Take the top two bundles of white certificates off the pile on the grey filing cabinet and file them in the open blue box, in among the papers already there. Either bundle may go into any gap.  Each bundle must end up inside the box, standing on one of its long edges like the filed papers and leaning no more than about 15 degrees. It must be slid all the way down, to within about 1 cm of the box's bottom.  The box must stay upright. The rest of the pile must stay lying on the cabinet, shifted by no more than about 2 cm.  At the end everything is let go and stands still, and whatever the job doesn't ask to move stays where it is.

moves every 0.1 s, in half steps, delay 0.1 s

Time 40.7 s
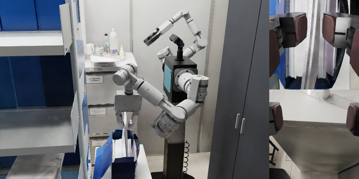C520 R527595830423563491489500599101e654595828 L486687603492595532600506506033e546632528

L498490504465506493500
L500490504465504493500
L500492504464504492500
L499496506481504496500
L498498504
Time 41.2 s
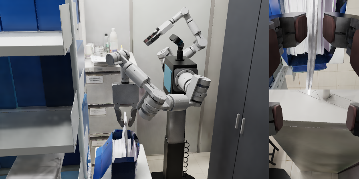C520 R527595830423563491489500599101e654595828 L487686603500600501600500501032e527617545

hold
hold
hold
hold
hold
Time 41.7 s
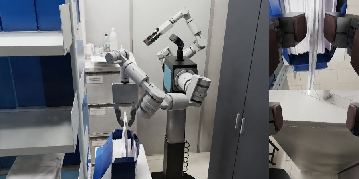C520 R527595830423563491489500599101e654595828 L486685603500600500600500501035e526616546

hold
hold
hold
hold
hold
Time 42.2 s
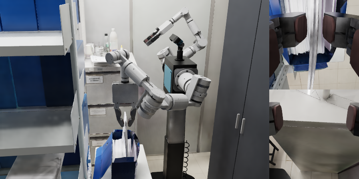C520 R527595830423563491489500599101e654595828 L486685603500600500600500501034e526616546

hold
hold
L500500500498500501481
L500500500500500500482
hold
